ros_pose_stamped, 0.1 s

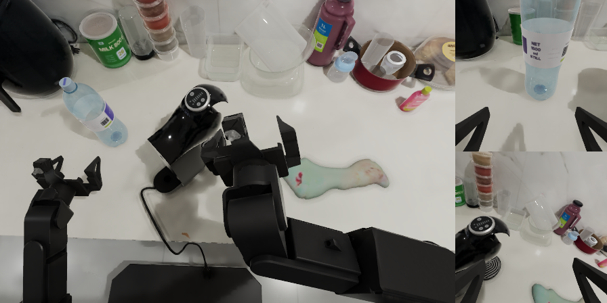R 424 -214 362, 94 2 -34, 12 -95 27, 99. L 448 227 126, 95 0 -33, 0 -100 0, 99. Camera 212 -191 761, 39 3 -92, 3 -100 -2
right_pose: {position: {x: 0.4236, y: -0.2137, z: 0.3623}, orientation: {x: 0.808, y: 0.130, z: 0.570, w: 0.076}}
right_gripper: {position: 0.0991}
left_pose: {position: {x: 0.4481, y: 0.2269, z: 0.1258}, orientation: {x: 0.814, y: 0.001, z: 0.581, w: 0.002}}
left_gripper: {position: 0.0992}

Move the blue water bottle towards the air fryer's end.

left_pose: {position: {x: 0.4578, y: 0.2230, z: 0.1303}, orientation: {x: 0.796, y: -0.002, z: 0.605, w: 0.005}}
